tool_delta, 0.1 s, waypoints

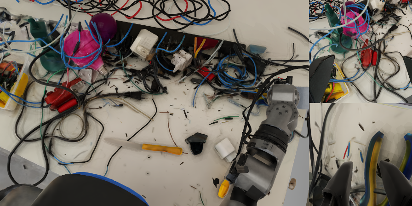R 340 664 246, 47 79 40, 0 45 -89, 32. L -327 458 190, 62 58 53, 67 -3 -74, 82. Camera 696, 0 95 31, 100 0 0

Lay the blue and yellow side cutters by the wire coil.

R499502503500501498499
